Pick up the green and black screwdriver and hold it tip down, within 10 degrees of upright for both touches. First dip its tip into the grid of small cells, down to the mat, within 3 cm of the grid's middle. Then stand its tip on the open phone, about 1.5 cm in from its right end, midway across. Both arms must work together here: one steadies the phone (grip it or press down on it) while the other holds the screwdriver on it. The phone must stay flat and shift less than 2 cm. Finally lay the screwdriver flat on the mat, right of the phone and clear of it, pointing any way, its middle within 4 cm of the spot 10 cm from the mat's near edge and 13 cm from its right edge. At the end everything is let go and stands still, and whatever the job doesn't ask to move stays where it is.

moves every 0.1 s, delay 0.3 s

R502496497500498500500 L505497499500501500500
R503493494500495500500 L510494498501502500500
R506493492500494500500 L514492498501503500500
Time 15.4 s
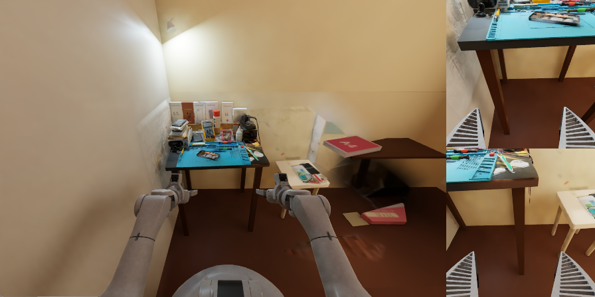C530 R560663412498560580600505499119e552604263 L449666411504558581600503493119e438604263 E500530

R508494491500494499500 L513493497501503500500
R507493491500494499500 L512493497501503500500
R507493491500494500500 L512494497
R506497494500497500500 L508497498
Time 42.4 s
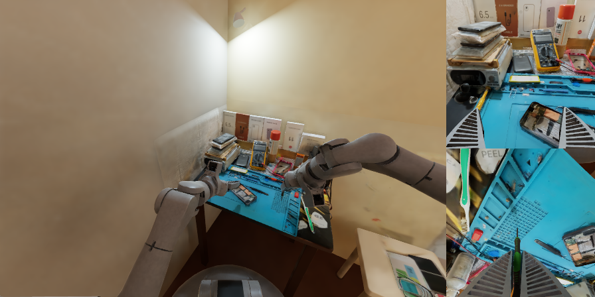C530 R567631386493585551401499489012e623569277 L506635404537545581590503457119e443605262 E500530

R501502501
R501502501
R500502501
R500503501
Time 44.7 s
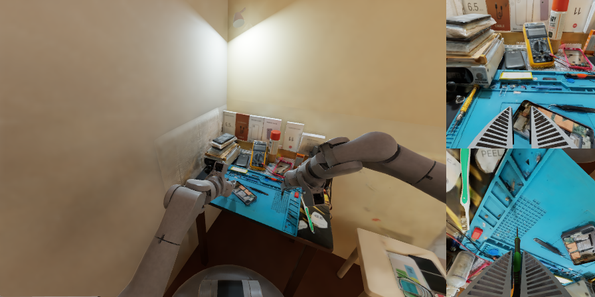C530 R566628386493585552401499489012e622568278 L513640405539548578589502454006e445604267 E500530

R485498500501497500490 L511510502498501501500
R485497501501497500490 L510510504498501502500
R485497502501497500490 L509510504498501502500
R485498502501497500490e499497506 L505509503
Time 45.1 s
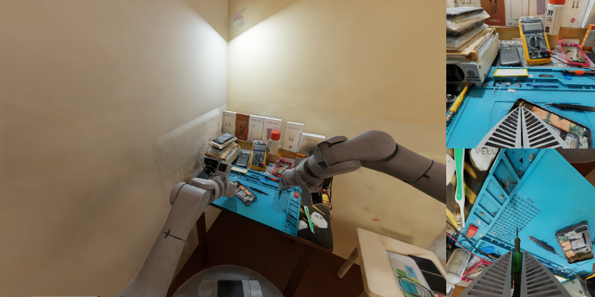C530 R562628386491585552401498486012e622569279 L517643405540551576588501453000e447603270 E500530

R485498502502497500490e500497505 L502509502
R486494505503498500490 L500508502
R485497503 L500509501
R483498502501498501490 L500510500
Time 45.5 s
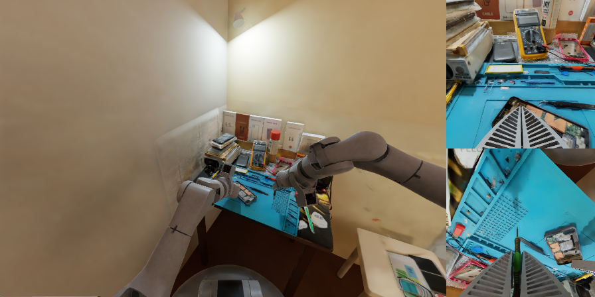C530 R556628386489584552402499482012e620570282 L519647406540553575588502452000e448603272 E500530

R487497502e499497505 L500509500
R488499502501498500490e500496505 L499507500
R488495504502498500490 L499505500
R485496504502497500490 L499505500
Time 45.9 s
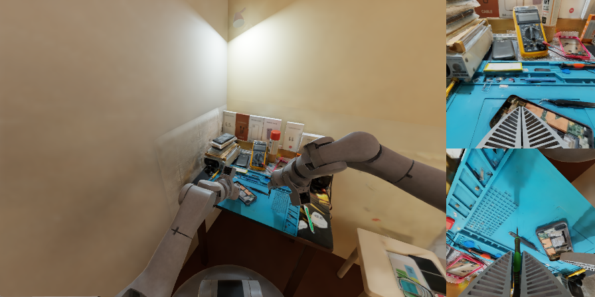C530 R550628385487584553402498479012e618571284 L520649406540553575588502452000e448603272 E500530

R484498503502497501490 L499505500
R485499502501497500490 L499505499
R488500500 L499505499
R489499501501498500490 L498504499
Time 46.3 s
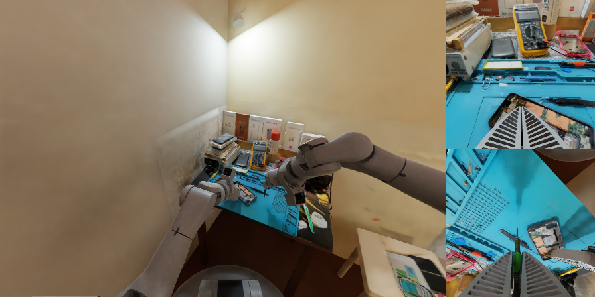C530 R545627387485583554403498476012e617571285 L520650406540553575588502452000e449603272 E500530

R489500501e500497503 L498503500
R489500501501498501490e501496504 L498502500
R492495504 L498502500
R493498502501499500490 L498502500
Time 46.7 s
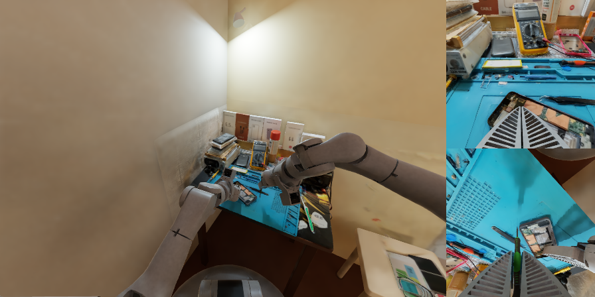C530 R541628386484583554403499474012e615572287 L520651406540553575588502452000e449603272 E500530

R492499502 L499502500
R493499502501498500490
R494499502
R495500501
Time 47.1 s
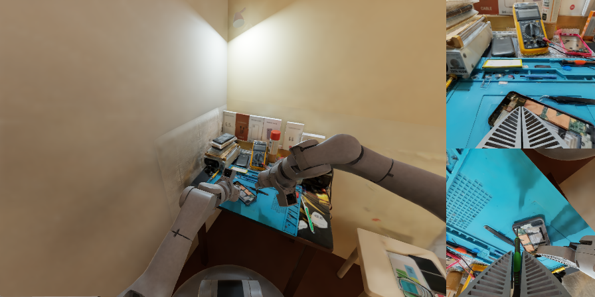C530 R537627386483582554404498472012e615571288 L520651406540553575588502452000e448603272 E500530

R495501501e502496502
R496502501e503495502
R497497504502499500490
R496498503
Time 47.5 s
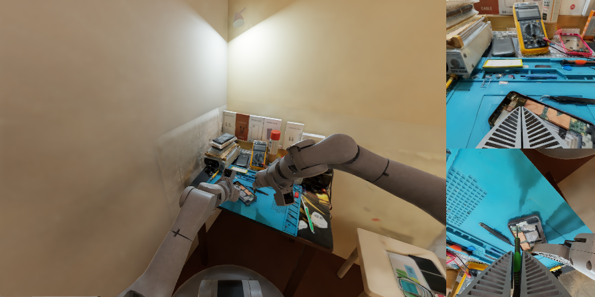C530 R535628386482583553404498470012e614572289 L520651406540553575588502452000e448603272 E500530

R495501501
R495501500
R496501501501499501490
R495501502
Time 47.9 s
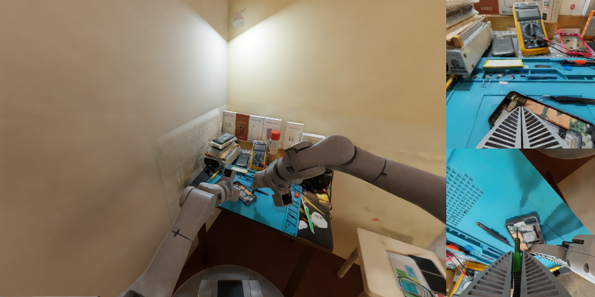C530 R533628387481582554405499469012e614571290 L520651406540553575588502452000e448603272 E500530

R495502500
R497501501
Re502496502
Re502495502
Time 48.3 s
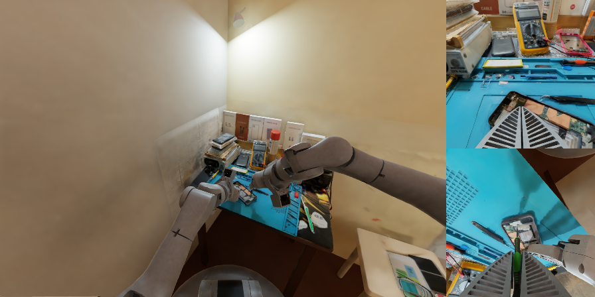C530 R531628387480581555405498468012e614571290 L520651406540553575588502452000e448603272 E500530

R501497503
R500498501
hold
hold
